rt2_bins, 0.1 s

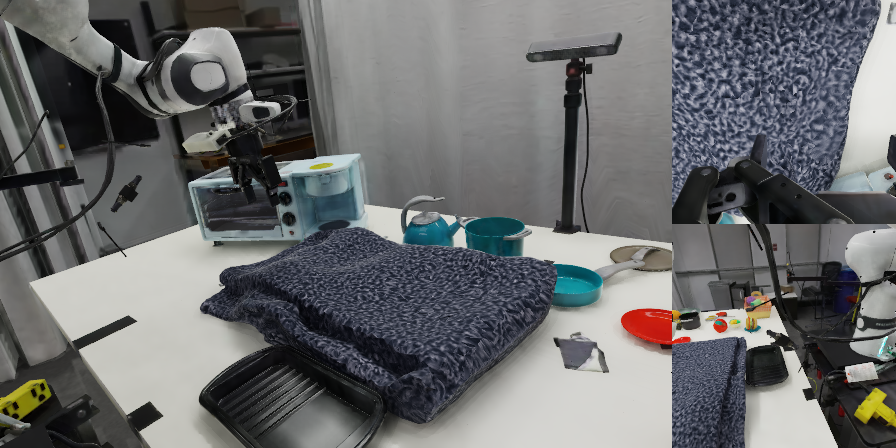R 646 285 178, 10 -3 -100, 3 100 -3, 88. Camera 168 -477 394, 63 71 -31, 71 -69 -15

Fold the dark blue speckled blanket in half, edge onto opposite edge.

0 127 133 123 130 132 130 1
